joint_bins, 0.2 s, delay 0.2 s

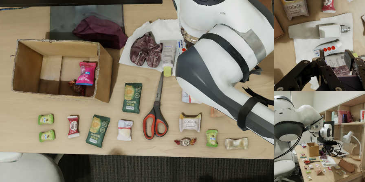R joints -43 63 67 -87 -61 112 -25, 711 55 116, 5 1 -100, -86 51 -4, 41. Camera 469 132 868, 19 12 -97, -14 -98 -15

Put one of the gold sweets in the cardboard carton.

123 131 128 130 126 126 106 121
